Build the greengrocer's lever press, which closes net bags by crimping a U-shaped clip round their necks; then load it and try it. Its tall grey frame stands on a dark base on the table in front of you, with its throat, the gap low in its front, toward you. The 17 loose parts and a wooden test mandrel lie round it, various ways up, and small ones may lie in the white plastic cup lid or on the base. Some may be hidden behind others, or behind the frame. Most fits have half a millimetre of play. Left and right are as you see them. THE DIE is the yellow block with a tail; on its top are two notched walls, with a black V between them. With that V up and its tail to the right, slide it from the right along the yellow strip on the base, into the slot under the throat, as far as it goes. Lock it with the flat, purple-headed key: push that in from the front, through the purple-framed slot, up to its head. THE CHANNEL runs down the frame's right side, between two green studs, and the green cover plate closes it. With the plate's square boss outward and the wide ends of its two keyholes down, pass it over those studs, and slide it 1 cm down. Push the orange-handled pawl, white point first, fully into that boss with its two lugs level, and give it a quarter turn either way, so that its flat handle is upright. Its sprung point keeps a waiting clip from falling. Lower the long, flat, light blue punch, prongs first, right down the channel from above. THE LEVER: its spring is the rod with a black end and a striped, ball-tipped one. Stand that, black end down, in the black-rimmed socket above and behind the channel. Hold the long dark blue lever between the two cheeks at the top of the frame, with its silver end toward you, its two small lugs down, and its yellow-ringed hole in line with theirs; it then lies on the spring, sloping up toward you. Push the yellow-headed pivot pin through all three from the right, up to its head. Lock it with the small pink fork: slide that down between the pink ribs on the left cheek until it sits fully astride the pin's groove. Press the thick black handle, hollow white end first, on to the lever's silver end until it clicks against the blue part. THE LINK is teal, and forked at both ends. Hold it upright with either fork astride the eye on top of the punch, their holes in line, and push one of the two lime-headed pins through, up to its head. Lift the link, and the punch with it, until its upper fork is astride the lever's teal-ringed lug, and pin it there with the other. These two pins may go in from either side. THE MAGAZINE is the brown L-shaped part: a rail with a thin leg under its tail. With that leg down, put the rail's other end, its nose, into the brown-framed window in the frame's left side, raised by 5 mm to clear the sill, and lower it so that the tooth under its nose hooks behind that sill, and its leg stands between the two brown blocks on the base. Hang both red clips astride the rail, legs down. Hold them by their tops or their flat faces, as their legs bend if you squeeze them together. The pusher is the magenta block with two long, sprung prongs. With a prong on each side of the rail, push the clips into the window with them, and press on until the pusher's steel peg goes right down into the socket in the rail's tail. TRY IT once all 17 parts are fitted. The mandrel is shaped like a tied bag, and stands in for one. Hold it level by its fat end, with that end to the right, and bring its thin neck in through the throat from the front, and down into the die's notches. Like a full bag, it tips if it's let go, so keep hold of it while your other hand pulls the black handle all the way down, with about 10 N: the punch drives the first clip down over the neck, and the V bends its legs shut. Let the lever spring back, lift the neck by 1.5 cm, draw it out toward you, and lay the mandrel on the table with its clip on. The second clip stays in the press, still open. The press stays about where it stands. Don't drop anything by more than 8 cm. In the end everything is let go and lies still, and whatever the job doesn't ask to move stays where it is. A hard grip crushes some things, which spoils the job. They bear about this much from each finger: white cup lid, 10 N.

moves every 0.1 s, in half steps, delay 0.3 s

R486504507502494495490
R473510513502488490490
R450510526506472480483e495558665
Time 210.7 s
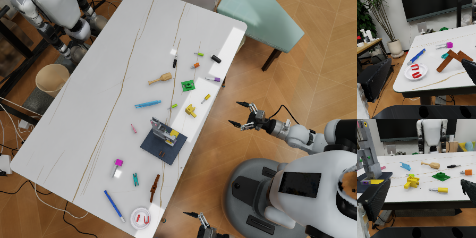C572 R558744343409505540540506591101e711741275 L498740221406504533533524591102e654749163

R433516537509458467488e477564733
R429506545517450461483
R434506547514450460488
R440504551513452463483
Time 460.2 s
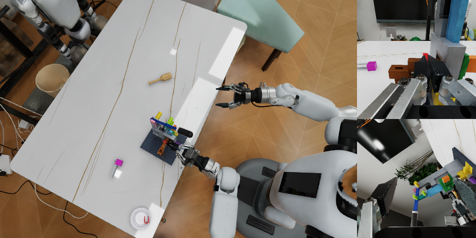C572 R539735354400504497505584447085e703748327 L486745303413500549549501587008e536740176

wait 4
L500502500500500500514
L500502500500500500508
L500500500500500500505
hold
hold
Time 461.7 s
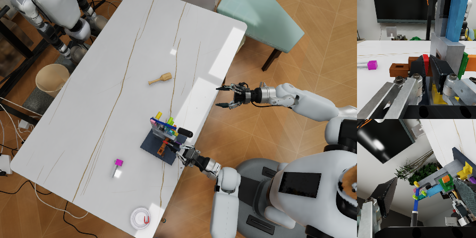C572 R539735354400504497505584447085e703748327 L489746301414503550550502586015e538737169

L415484412475522485500
L396480399473520486500
L399478396472518487500
L410484386468520484500e549410423
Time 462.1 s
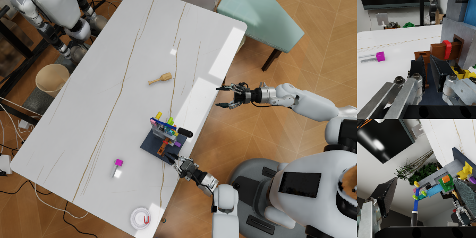C572 R539735354400504497505584447085e703748327 L478747284424524561564510576015e542722149

L416484376467522482500e548428439
L430484367467520482500
L442484366466520481500
L462488380468520484500
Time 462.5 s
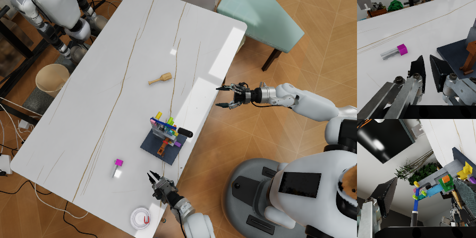C572 R539735354400504497505584447085e703748327 L465746265439545565577516562015e548705135

L473488393472516487500
L488496406473516484500
L496498413474516484500
L499502420475516485500
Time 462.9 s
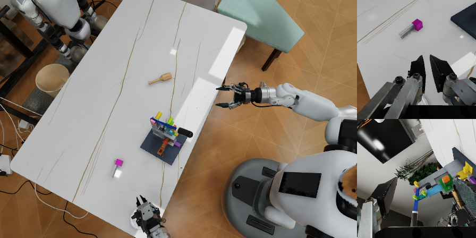C572 R539735354400504497505584447085e703748327 L459745239459569559589518541015e552696130

L506506429473518486500
L511522430466524481500
L514534431459528475500
L503554461463524478500
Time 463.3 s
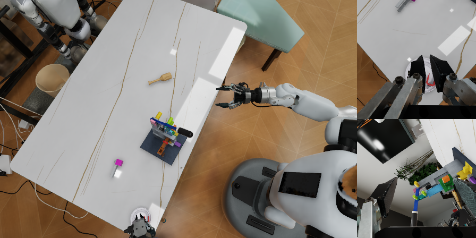C572 R539735354400504497505584447085e703748327 L462747224477585548596513523015e548693133

L490566489470518483500e440480560
L494556501484510490500e465484537
L493534499
L493514495
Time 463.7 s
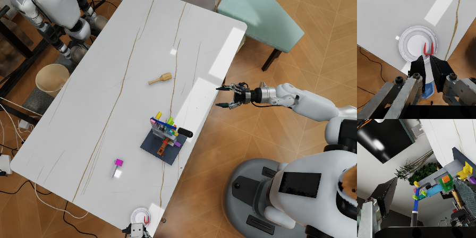C572 R539735354400504497505584447085e703748327 L463758218497596529600502505015e540690141

L499506498
hold
hold
L502518504498494505500
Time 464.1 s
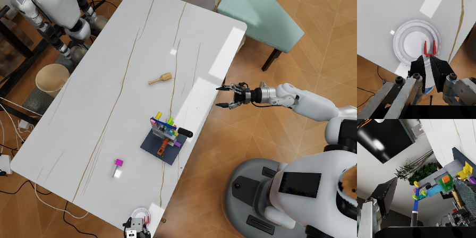C572 R539735354400504497505584447085e703748327 L463761218497596528600501505015e537690143

L504536509497488508500
L512544512500492504500
L506540513501496502500
L501532506
L500524504
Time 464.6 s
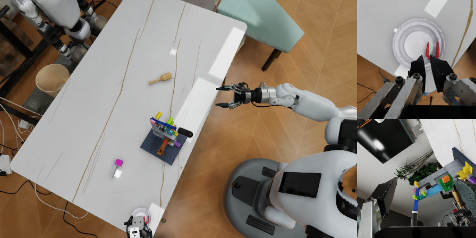C572 R539735354400504497505584447085e703748327 L463767220492596527599505510015e538691143

L498512505500500500486
L499502503500500500486e498490501
L498498501499500503493e500490500
hold
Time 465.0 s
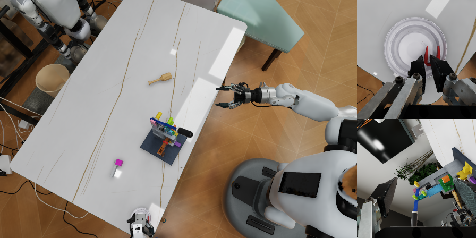C572 R539735354400504497505584447085e703748327 L463772221492596527599505512008e538693143

hold
hold
hold
hold
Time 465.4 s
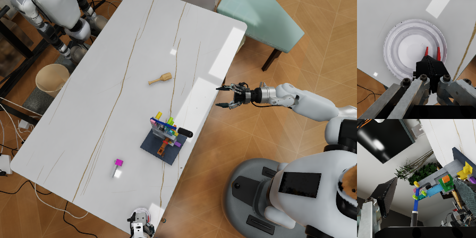C572 R539735354400504497505584447085e703748327 L463772221491596526599506511004e537692143

hold
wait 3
R498506496511500504489 L500492500
R495512494519500507489 L500482500
R490526489538498515481e484530461 L501464502503500501498
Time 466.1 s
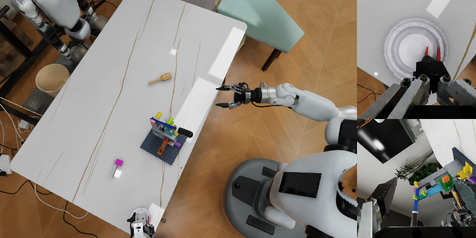C572 R539735354400504497505584447085e703748326 L463772221491596526599506511004e538691143

R489530487557496521487e478534459 L501450502505500502498
R489538490562496523481 L517432541525498510498
R491536491567496523486 L534420579544498519498
R491538491567496523480e484504526 L558446607548500521498
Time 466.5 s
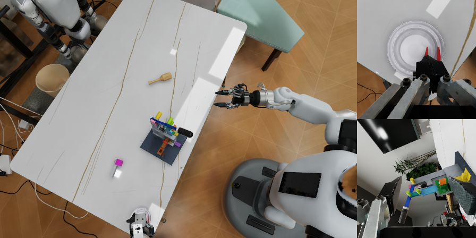C572 R538738351400494496495596474066e701751323 L463766221491596528599506512004e540691140

R490536489569496523486e483496548 L570472626547500520498
R492540488570494522481 L583492635544502517498
R494540487569494524487 L578496631542500518498
R491542491569496524492 L578500631541500516498
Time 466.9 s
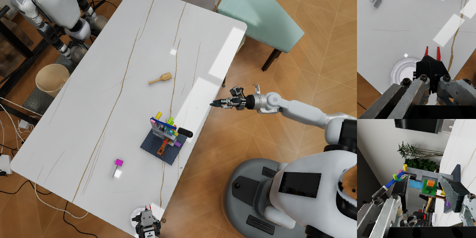C572 R536743347404479483475591531041e695755325 L472753244474575560596517521004e550693132

R490542489571496523500 L578504631538500515498
R488538488569496523500 L579506633537500513498
R487536486566496522500 L585506635537502513498
R482524486555496518500 L578506629537500513498e458586551
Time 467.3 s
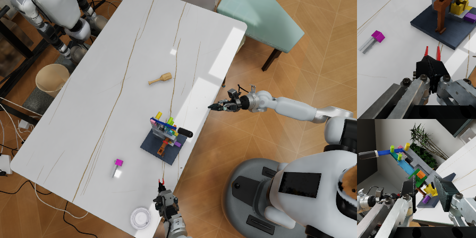C572 R534749344409474469460562567031e689756332 L482752267464553576593523528004e551697131

R479514488545498516500 L576506630537500511498e461608566
R477502489524498508500 L573502629534500510498
R475498490 L568498627533498513498
R484498494 L563500621530498512498
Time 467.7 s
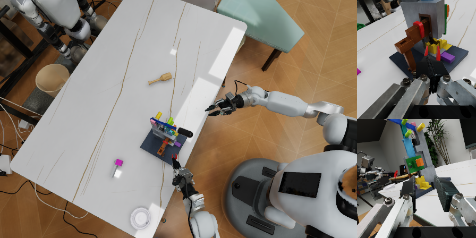C572 R531753340413477457452523585031e682757337 L497752295459526587590525535004e543711142

R495500498 L561504617526498508498e498614607
L545500598519498507498e509596593
L535500578515498504498
L518498551508498503498
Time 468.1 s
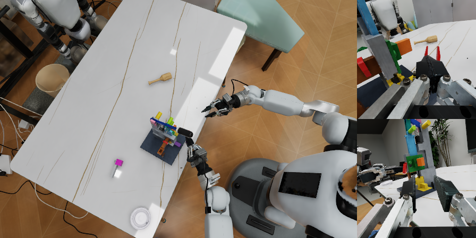C572 R528753339414477455451520585031e679758339 L513750323457500590588524542004e538733163

L515500535504500500498
L503502516
L503502505
hold
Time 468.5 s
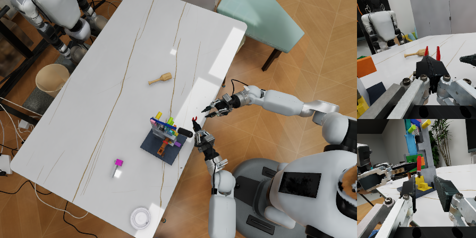C572 R528753339413477455451521585031e679758339 L517749333456495590587523544004e539743174

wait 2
R492496493498502501500
R482490486497502499500
R474482477496502497500
R468476475497502499500
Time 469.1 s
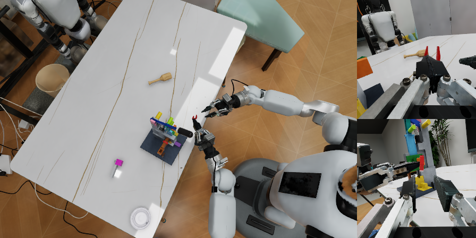C572 R526753338413477456452522585031e678758339 L517749333456494590587523544004e539744175

R474482477
R480488485
R483492493
R485494492
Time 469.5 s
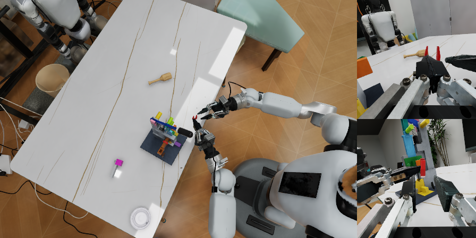C572 R521750334412477458453523585031e676760338 L517749333456494590587523544004e539744175

R491496495498500501470
R498498496498500501470
R500500500500500500480
R502498499500500500494
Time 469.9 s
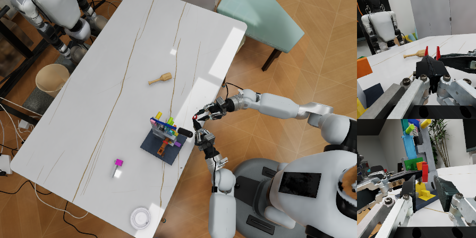C572 R518749333412477458453523585021e674760338 L517749333456494590587523544004e539744175

R501498497500500500494
R501498497500500500494
hold
hold
hold
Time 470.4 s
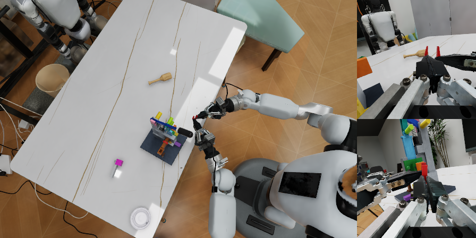C572 R518749334412477459454524585007e674761337 L517749333456494590587523544004e539744175

hold
L500500500500500500514
L500500500500500500508
L500500500500500500505
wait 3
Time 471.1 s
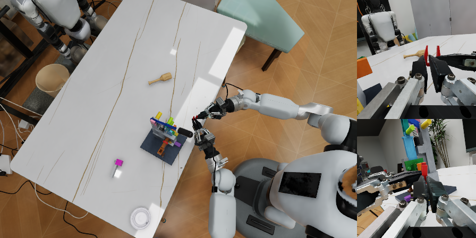C572 R518749333412477458453524585007e674761337 L517749333456494590587523544012e539744174

L508502485
L515504471
L525504446505500493500
L532500429511500486500
L518488414522498463514
L501474406537498442514
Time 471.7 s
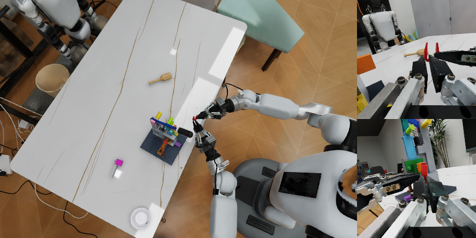C572 R518749333412477458453524585007e674761337 L520749326455493589587519545012e542742167

L483460408543496437525e551486422
L474462417540496436518e548484430
L466458421541496438526
L465458422542496440517
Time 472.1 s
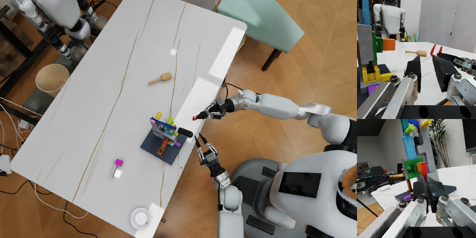C572 R518749333412477458453524585007e674761337 L520746309451491587586478546029e548739154

L465466423540496441525
L467468427538496442518e552478446
L469472431537496442526e560482449
L471474430538496444518
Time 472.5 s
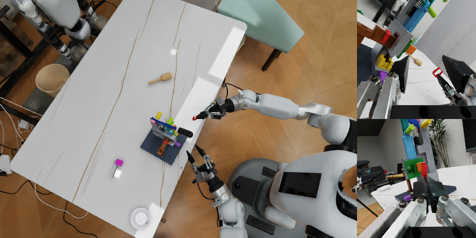C572 R518749333412477458453524585007e674761337 L512739293443490582562429534059e557734142

L471478430537496447510
L472484429535496448500
L477488433532498451500e541448456
L479490439530498457500e539446461
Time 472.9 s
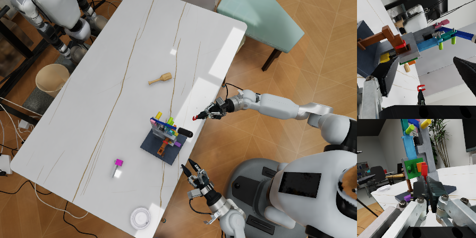C572 R518749333412477458453524585007e674761337 L504735277437494577519402508085e567725130

L480494441526496461500
L485498445521498465500
L486500449519500471500
L486502449517498472500e637576485
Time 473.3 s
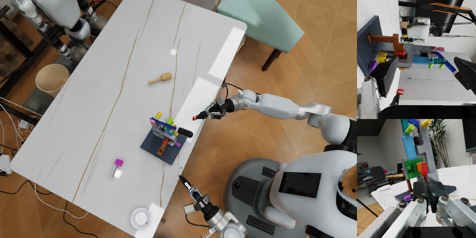C572 R518749333412477458453524585007e674761337 L499734264434499575487402487085e576717123

L481506438517496472500e673618504
L479502433516494477500
L480500445512496483500
L485500454509498487500e610608571
